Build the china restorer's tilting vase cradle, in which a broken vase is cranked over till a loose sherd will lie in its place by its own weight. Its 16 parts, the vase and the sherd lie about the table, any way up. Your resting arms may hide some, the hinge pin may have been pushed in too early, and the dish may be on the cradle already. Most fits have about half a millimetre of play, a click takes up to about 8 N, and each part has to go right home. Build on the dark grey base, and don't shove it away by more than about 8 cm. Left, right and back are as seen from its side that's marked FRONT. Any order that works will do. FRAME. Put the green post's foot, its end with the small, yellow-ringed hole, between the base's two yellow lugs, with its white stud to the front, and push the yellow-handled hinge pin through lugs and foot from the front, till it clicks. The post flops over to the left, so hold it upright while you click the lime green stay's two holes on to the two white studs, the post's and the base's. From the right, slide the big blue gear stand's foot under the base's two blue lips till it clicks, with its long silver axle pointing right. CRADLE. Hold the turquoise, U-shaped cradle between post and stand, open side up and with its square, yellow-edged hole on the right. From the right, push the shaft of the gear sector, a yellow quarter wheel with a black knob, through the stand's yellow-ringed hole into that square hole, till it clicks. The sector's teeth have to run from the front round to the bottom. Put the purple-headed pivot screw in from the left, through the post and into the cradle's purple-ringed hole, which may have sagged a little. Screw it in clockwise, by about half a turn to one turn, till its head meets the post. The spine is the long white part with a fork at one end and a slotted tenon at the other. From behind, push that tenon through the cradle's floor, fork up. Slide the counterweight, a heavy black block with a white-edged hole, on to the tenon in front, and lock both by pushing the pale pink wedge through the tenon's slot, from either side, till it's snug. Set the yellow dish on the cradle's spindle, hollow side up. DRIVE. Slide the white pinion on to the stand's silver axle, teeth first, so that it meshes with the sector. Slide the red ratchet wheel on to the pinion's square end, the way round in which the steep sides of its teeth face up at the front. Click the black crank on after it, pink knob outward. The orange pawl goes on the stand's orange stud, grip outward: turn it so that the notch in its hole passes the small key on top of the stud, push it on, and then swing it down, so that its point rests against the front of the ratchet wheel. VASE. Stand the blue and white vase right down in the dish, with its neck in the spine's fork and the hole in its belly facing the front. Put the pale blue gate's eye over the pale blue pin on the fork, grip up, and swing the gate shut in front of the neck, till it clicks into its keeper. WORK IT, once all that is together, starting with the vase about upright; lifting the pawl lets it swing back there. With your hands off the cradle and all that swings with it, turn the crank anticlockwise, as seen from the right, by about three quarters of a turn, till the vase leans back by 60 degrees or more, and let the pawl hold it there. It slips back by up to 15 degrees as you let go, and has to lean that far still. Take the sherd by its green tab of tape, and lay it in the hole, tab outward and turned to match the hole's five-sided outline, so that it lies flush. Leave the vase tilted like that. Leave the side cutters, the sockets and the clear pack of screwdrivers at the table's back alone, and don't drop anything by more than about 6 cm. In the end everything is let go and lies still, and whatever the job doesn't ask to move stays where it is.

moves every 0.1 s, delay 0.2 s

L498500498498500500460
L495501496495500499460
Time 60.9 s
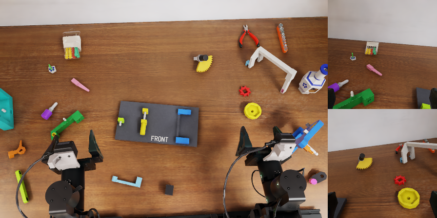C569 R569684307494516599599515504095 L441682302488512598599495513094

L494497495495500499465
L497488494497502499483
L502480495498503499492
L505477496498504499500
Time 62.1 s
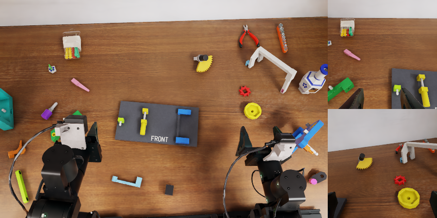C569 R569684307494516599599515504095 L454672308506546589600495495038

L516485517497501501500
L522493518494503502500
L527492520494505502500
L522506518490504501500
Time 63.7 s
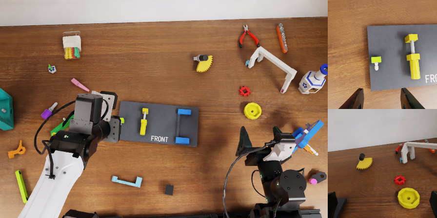C569 R569684307494516599599515504095 L464698315520587546598487484038

L477501514499518499500
L470498519502520501500
L468498519504522503500
L466496520505524505500
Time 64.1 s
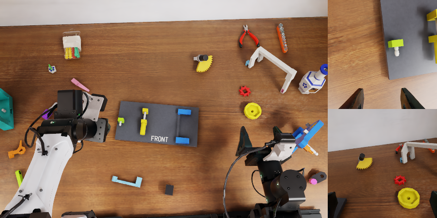C569 R569684307494516599599515504095 L454706315524592531596482478038

L468495519506523505500
L466495519507523505500
L463497517507523506500
L465497516507521505500
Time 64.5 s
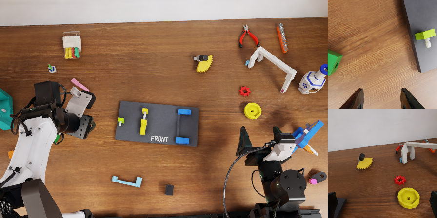C569 R569684307494516599599515504095 L442708318525594525591486461038

L464499513507522505500
L466500512507521504500
L468501511507519504500
L476499510506517503500
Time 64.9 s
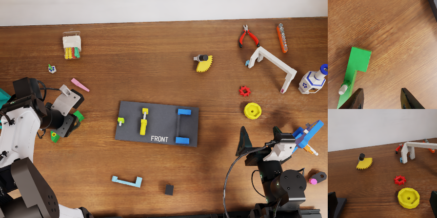C569 R569684307494516599599515504095 L430710320524594523584493446038

L484501511506514502500
L489504512505511501500
L492506510504509500500
L492505512505507500500
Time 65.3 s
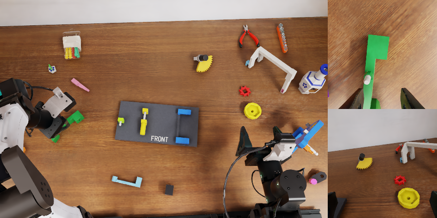C569 R569684307494516599599515504095 L422712320523595521575496434038

L492502514506505500500
L493501513505504500500
L493502512505504500500
L493502513505504500500
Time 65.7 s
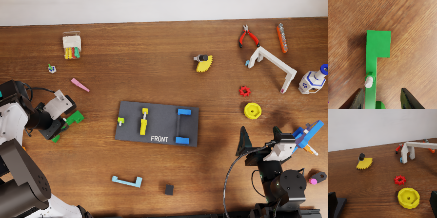C569 R569684307494516599599515504095 L421716320524595520571497429038

L493501512504503500500
L495499511504502499500
L495496511504501499500
L495494512505501500500
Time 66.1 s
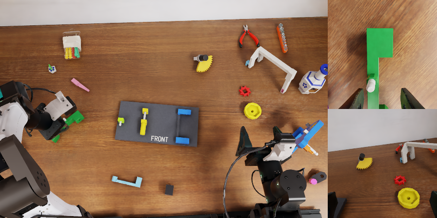C569 R569684307494516599599515504095 L420718321524595519569497427038

L495494512505500500500
L495494512505500499500
L497495509503500499500
L499497506
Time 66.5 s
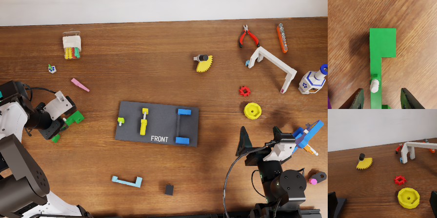C569 R569684307494516599599515504095 L420718322524595521568499427038

L501499503
hold
hold
hold
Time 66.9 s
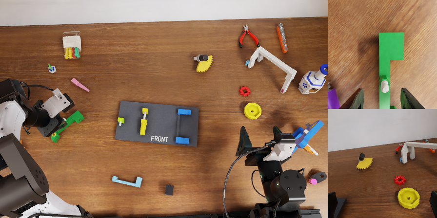C569 R569684307494516599599515504095 L419717323525594523568500427038

hold
L503504501500501499500
L505508503
L506512503
L506514502
L508514499
L510515496497500498500
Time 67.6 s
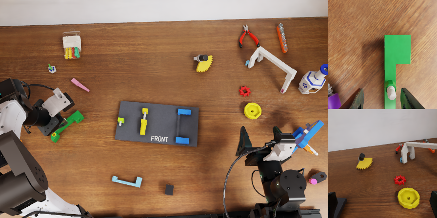C569 R569684307494516599599515504095 L418719326525594525568501427038

L509512494497500498500
L510515494497500498500
L511518493496499498500
L511520492495499498500
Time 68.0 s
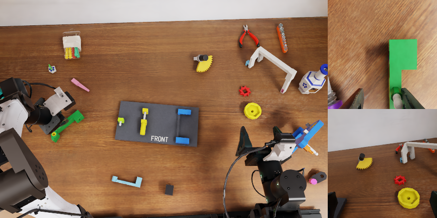C569 R569684307494516599599515504095 L418720327524593526567503426038

L511522490494499498500
L512524489494500498500
L512525488493500498500
L512525486493500498500
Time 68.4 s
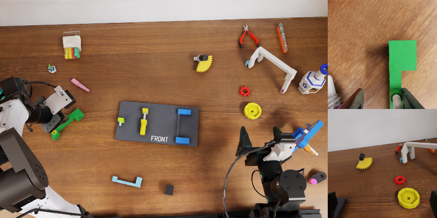C569 R569684307494516599599515504095 L419720329524593529568505427038

L512525485492500498500
L512525484492500498500
L511525484492500498500
L512525484491500498500
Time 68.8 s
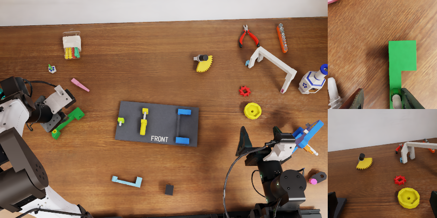C569 R569684307494516598599515504095 L419720330524592530568506427038

L512525484491500498500
L511525484491500498500
L511525484491500498500
L511525484491500498500
L511525484491500498500
L511525484491500498500
L511525484491500498500
L511525484491500498500
L500500500500500500500
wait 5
L498495497
L496488495
L497487491498499500500
L497486490498500500500
L497487491
L496488493500499501500
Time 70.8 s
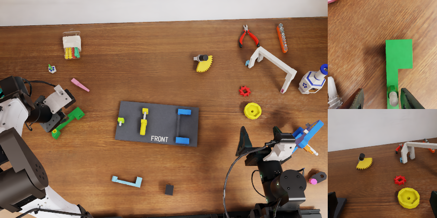C569 R569684307494516598599515504095 L419719329526593528567503426038

L497489492499499501500
L498489491
L498489491499499502500
L498490491499499502500
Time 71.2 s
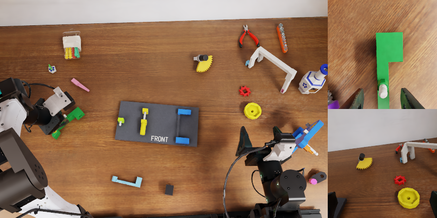C569 R569684307494516598599515504095 L419719326527593524568499426038

L498490492
L497490494
L497489494
L497489494
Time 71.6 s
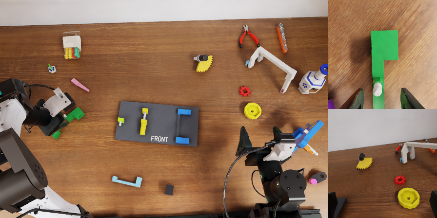C569 R569684307494516598599515504095 L420719325528593523568497427038

L496490494
L496490494
L497493495
L499498495
L501502495
L501503496
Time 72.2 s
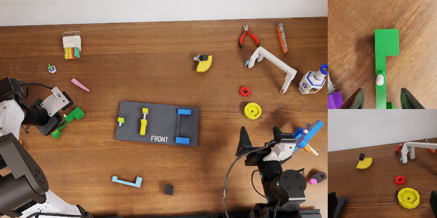C569 R569684307494516598599515504095 L419716325526593525568500427038

L502503496
L502502497
L501502498
hold
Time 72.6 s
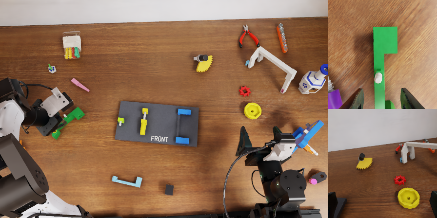C569 R569684307494516598599515504095 L419716324526594524568500427038

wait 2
L501499503
L502499506
L502498509499500500500
L502498511
L500497514
L500498515
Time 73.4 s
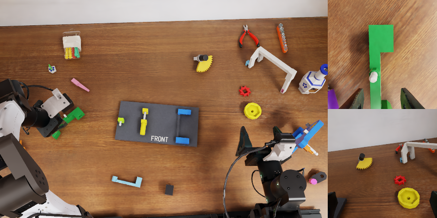C569 R569684307494516598599515504095 L419717323526594522568498427038

L500500512
L500501510
L500501510
L500501510
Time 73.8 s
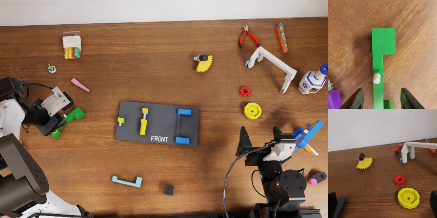C569 R569684307494516598599515504095 L419716324526594523568499427038

L500501510
L500502508
L500503504
L500502502
hold
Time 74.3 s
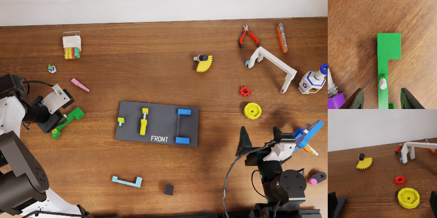C569 R569684307494516598599515504095 L419716326526594523569499427038

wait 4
L502506501
L504512503
L505516503
L505517500
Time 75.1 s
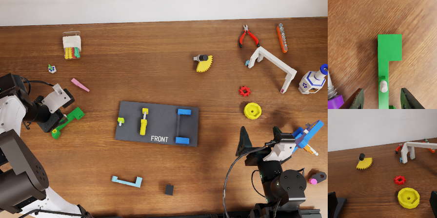C569 R569684307494516598599515504095 L419716327526594523569499427038

L505517497
L506517495
L507518493497499498500
L507518492497499498500
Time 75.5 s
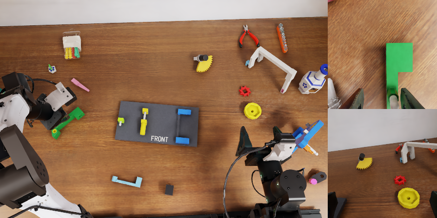C569 R569684307494516598599515504095 L420719330525594524568501427038

L507517492497500499500
L507516491497500499500
L507515491497500499500
L506514491497500498500
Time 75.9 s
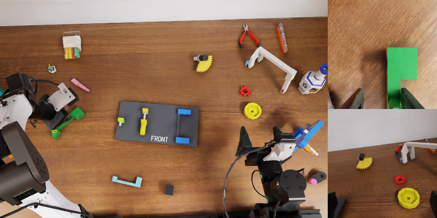C569 R569684307494516598599515504095 L420722331525594524569501427038

L505513491497500498500
L505511491
L505509492
L504508492
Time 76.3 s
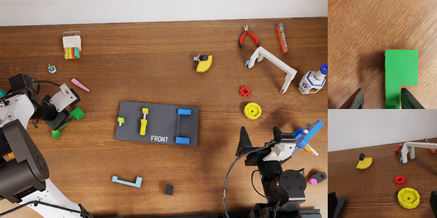C569 R569684307494516598599515504095 L421724331525594523569500427038

L504508491
L505508492
L504506493
L502503496
L501501498
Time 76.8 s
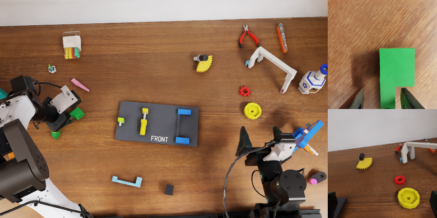C569 R569684307494516598599515504095 L422725329526594522568498427038

hold
hold
hold
hold
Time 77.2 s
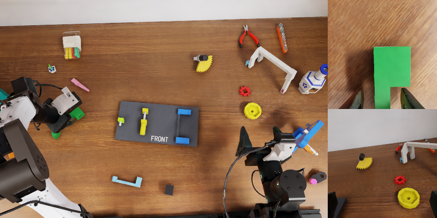C569 R569684307494516598599515504095 L422726329526594521568498427038

L500500500500500500462
L500499500500500500462
L500499500500500500488
L500499500500500500489
L500500500500500500489
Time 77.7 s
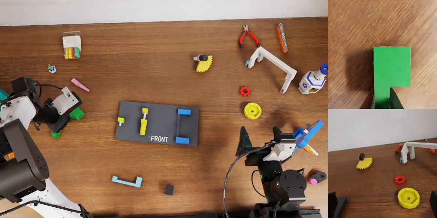C569 R569684307494516598599515504095 L422726329526594521568498427012

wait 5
L505483503502501500490
L511465506503502500490
L522459513507504499490
L528454525513506500490
L532455530516507499490
L521465524513504499490
L523467522513504498490
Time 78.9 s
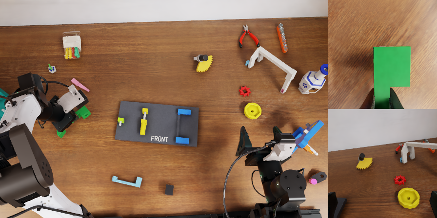C569 R569684307494516598599515504095 L430720329529593520564496423012

L527466521513505498490
L536463521514507497490
L527468516511505497490
L528470512511505496490
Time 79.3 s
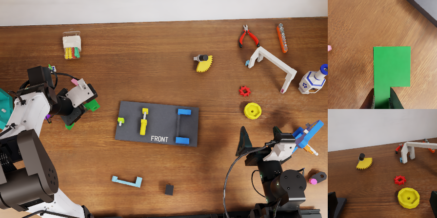C569 R569684307494516598599515504095 L439715334532591526559502419012

L531469510511506496490
L540466510512508495490
L530471506510506496490
L530473504509506495490
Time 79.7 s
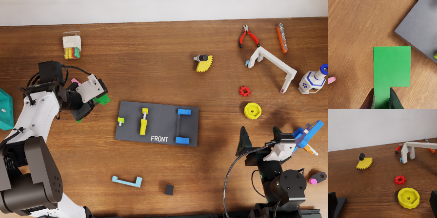C569 R569684307494516598599515504095 L449709337537587531553508416012

L532473501509506494490
L541469501510508494490
L530473501509506495490
L530472499509506494490
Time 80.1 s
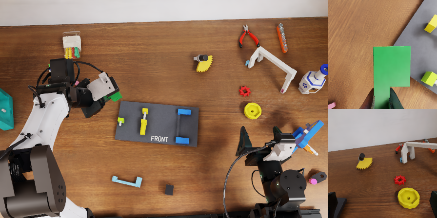C569 R569684307494516598599515504095 L459704338543584534547512413012

L532472497508507494490
L541469494509509493490
L531472497508507494490
L529472494508507493490
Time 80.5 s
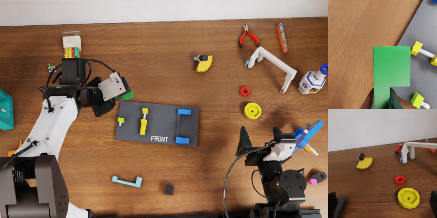C569 R569684307494516598599515504095 L469699338549579536540515410012

L531472492508507493490
L540468489509509492490
L530472491507507493490
L528472489506507493490
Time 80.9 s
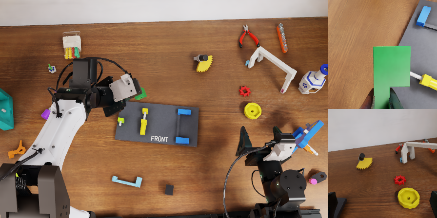C569 R569684307494516598599515504095 L479694336556574536534519408012

L530473487507508492490
L538469483508510491490
L528473486506507493490
L526473484506507493490
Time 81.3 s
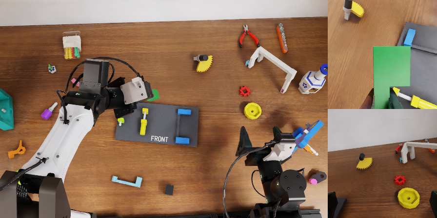C569 R569684307494516598599515504095 L489689333564569535527522406012

L528472482506508492490
L534469477507511491490
L525473483506508492490
L524474481505508492490
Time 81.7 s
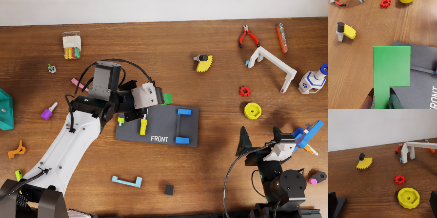C569 R569684307494516598599515504095 L499684328570564532520525405012

L526474478505509492490
L532470472506512491490
L522474479505509492490
L520474477504508492490
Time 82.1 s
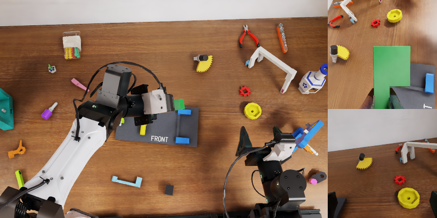C569 R569684307494516598599515504095 L508680322577558527512528405012

L520476475504509492490
L523474471504510492490
L520475474505509492490
L516481478504507493490
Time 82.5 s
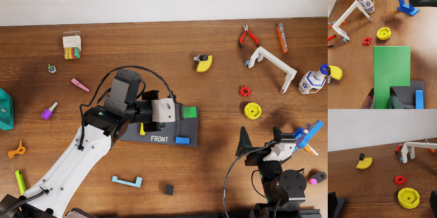C569 R569684307494516598599515504095 L515675316583552520504530405012

L512487481503506494490
L509491483502505495490
L507491485502505495490
L506489487502504496490
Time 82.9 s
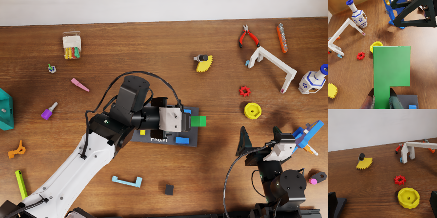C569 R569684307494516598599515504095 L520673310587547515499533406012

L506488488503504496490
L506488488503504496490
L506488488503504495490
L505489489503503496490
